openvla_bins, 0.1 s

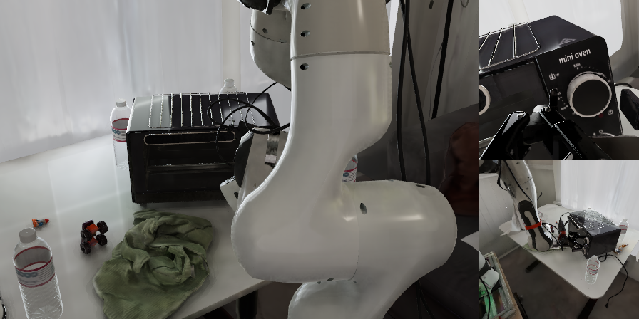R 64 -21 1276, 9 -36 93, 96 29 2, 65. Camera 767, 0 -87 -49

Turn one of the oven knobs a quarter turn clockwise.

128 129 128 127 128 128 188
